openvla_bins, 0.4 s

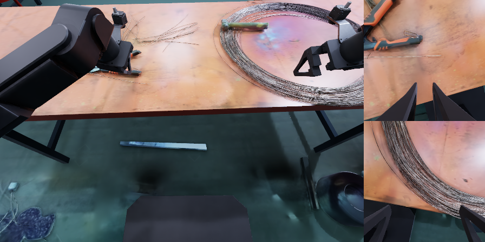R 360 -142 440, -9 11 99, 98 -19 11, 99. L -165 -147 467, 10 19 98, 97 22 -14, 22. Base. Camera 429, 0 -50 -87

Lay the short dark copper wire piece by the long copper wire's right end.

128 128 128 128 128 128 252 128 128 128 128 128 128 58 144 128 128
